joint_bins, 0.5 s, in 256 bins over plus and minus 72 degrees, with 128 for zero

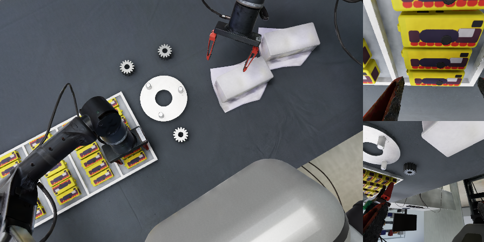R joints 31 130 -90 36 -81 87, 390 -239 172, -41 54 -73, -79 -61 0, 85. L joints -20 162 -83 5 90 -76, 338 83 43, -31 2 -95, -7 -100 1, 72. Camera 217 8 919, 15 -10 -98, -55 -84 0

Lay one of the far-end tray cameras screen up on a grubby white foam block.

128 128 128 128 128 128 254 123 118 142 134 124 124 255
